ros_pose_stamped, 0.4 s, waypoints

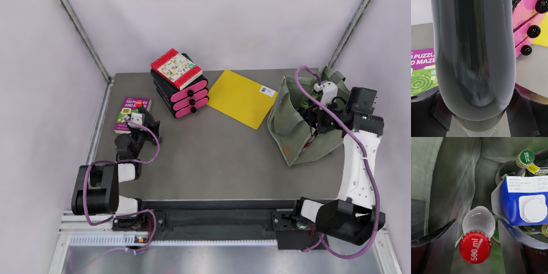R 286 -327 243, 66 34 -67, 44 -90 -1, 54. L 375 272 137, 97 -25 -2, -25 -97 1, 56. Camera -172 13 959, 49 3 -87, 0 -100 -4
right_pose: {position: {x: 0.2863, y: -0.3266, z: 0.2428}, orientation: {x: -0.890, y: -0.206, z: -0.395, w: 0.099}}
right_gripper: {position: 0.0541}
left_pose: {position: {x: 0.3752, y: 0.2719, z: 0.1368}, orientation: {x: 0.709, y: -0.086, z: 0.695, w: 0.090}}
left_gripper: {position: 0.0564}

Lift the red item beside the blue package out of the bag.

right_pose: {position: {x: 0.2857, y: -0.3263, z: 0.2425}, orientation: {x: -0.890, y: -0.206, z: -0.394, w: 0.100}}
right_gripper: {position: 0.0000}
left_pose: {position: {x: 0.3754, y: 0.2714, z: 0.1380}, orientation: {x: 0.707, y: -0.085, z: 0.696, w: 0.091}}
left_gripper: {position: 0.0799}
